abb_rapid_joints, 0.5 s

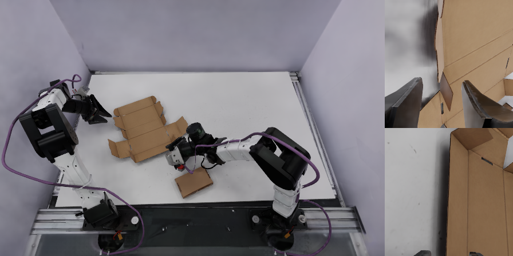R joints 49 110 54 21 -34 -67, 256 105 63, 1 88 -47, 71 33 62, 30. L joints 27 128 100 -55 40 -5, 424 398 72, 37 -52 -77, 34 -69 64, 32. Camera -110 9 862, 51 0 -86, 0 -100 0
T_ROB_R: MoveAbsJ [49.4,109.9,53.7,21.0,-34.3,-66.7], vmax, fine, tool0;
T_ROB_R: g_MoveTo 30.3;
T_ROB_L: MoveAbsJ [26.8,127.8,100.3,-55.1,39.7,-4.7], vmax, fine, tool0;
T_ROB_L: g_MoveTo 31.7;

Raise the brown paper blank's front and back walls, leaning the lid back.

T_ROB_R: MoveAbsJ [49.9,110.2,55.1,21.8,-34.3,-67.0], vmax, fine, tool0;
T_ROB_R: g_MoveTo 29.9;
T_ROB_L: MoveAbsJ [27.2,128.4,100.1,-56.2,41.6,-3.7], vmax, fine, tool0;
T_ROB_L: g_MoveTo 30.7;
